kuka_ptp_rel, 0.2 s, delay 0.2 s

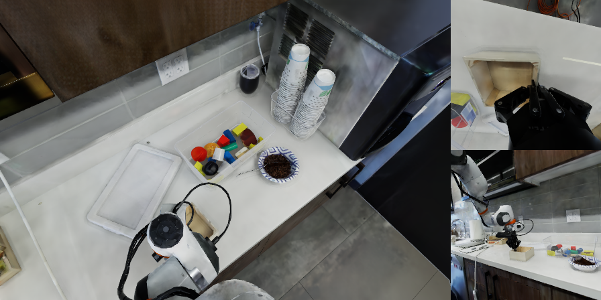R joints 12 19 -5 -126 3 156 -3, 601 66 41, 17 3 -98, -11 99 1, 5. Camera 360 50 911, 41 -32 -85, -60 -80 0

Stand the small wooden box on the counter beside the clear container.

PTP_REL {A1 0.05, A2 -0.43, A3 -0.06, A4 -0.02, A5 -0.09, A6 -0.44, A7 0.07}
GRIP(44.3)
